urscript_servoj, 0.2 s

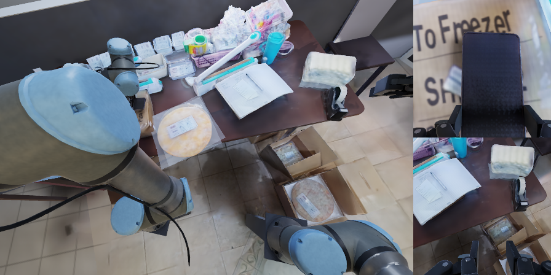R joints -72 -54 -110 -78 82 15, 374 -342 435, 50 0 -86, 1 -100 1, 38. L joints -60 -102 -113 -54 110 -75, 470 498 116, -14 34 -93, 97 25 -5, 76. Camera 81 -6 749, 38 14 -92, 17 -98 -8
servoj([-1.2653, -0.9358, -1.9253, -1.3649, 1.4377, 0.2549]) # right
rq_move(146) # right
servoj([-1.0535, -1.7782, -1.9729, -0.9369, 1.9204, -1.3023]) # left
rq_move(35) # left

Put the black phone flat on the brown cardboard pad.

rq_move(145) # right
servoj([-0.9684, -1.7849, -1.9535, -0.9600, 1.9244, -1.3160]) # left
rq_move(152) # left
